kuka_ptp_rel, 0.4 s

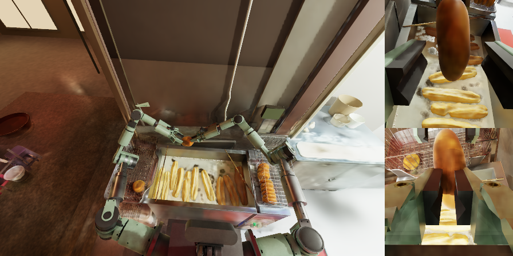R joints -4 74 40 -47 114 75 -42, 562 87 512, -12 82 -56, 98 0 -21, 10. L joints 12 65 -69 -64 -101 95 30, 559 166 510, -11 -84 -54, -98 0 20, 47. Camera -71 62 1357, 66 3 -75, 8 -100 2

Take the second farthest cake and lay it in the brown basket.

R: GRIP(4.8)
L: PTP_REL {A1 0.47, A2 0.62, A3 0.29, A4 -0.59, A5 0.42, A6 -0.82, A7 -0.25}
L: GRIP(48.3)
